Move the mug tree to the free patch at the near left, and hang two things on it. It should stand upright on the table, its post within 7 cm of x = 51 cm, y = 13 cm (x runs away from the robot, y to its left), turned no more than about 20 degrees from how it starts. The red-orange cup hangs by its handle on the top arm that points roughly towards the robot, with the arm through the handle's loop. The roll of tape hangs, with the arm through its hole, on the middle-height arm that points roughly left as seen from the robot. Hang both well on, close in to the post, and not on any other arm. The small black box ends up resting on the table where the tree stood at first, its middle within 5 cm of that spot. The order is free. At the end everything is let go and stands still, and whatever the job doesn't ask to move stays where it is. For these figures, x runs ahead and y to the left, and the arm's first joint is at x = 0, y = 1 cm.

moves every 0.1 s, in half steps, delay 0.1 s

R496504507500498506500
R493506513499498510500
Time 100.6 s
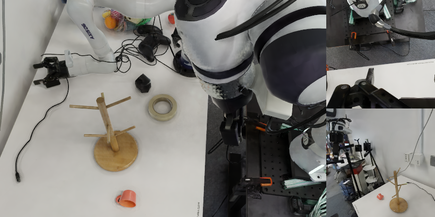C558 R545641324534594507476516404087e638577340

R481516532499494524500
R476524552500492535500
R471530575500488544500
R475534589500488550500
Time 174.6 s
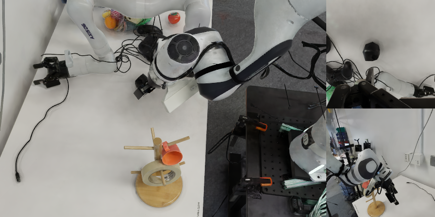C558 R493710397476590537422505437087e598583357

R471572566503524508500
R472560553503518508500
R469566551504520507500
R466570551504522507500
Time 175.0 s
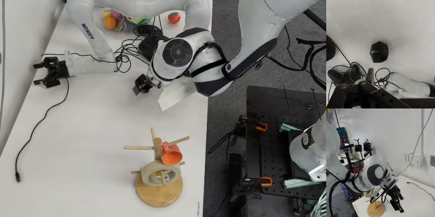C558 R492719405479589541415504447087e589587361

R467576556504524507500
R468564546504518507500
R468568549504520507500
R465572552506524508500
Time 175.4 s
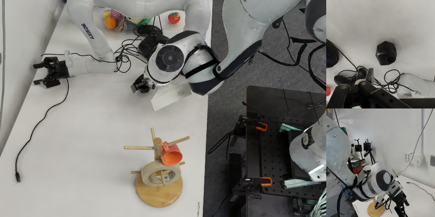C558 R491727412482588544411504455087e582592363

R464578556506526508500
R468568546506520505500
R466570548509522505500
R469568548509522505500
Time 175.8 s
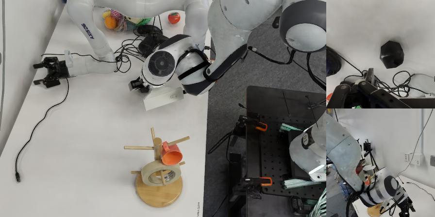C558 R489736419486587547406502467087e574599365

R470564546509522505500
R473558543509520505500
R476550535507516504500
R480542530509514503500
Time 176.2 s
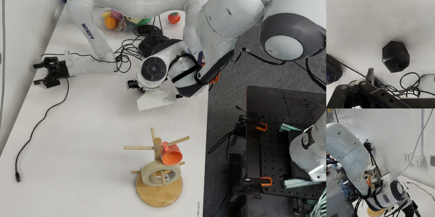C558 R487744425489586551403501477087e568605366

R482536525509512503500
R484530520507510504500
R485528516506510503500
R488526516506508503500
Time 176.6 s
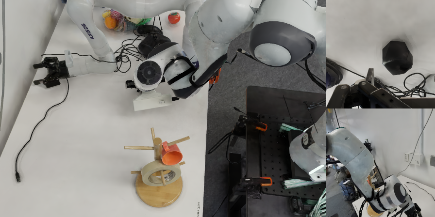C558 R485747427491584553402501482087e565609367

R489526517506508503500
R491526516504508501500
R491522513504508501500
R490518507504506501500
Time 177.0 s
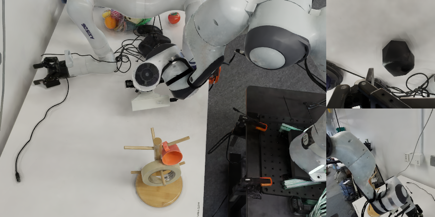C558 R485749429492584554401501484087e563611367

R493514504
R493512502
R496512502
R496510502
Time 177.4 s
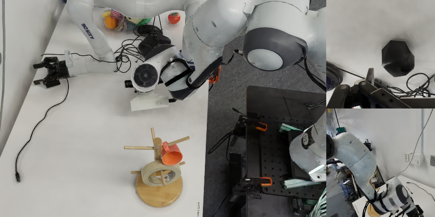C558 R484750430493583555401501486087e563613367

R496510502
R496508502
R497504503
hold
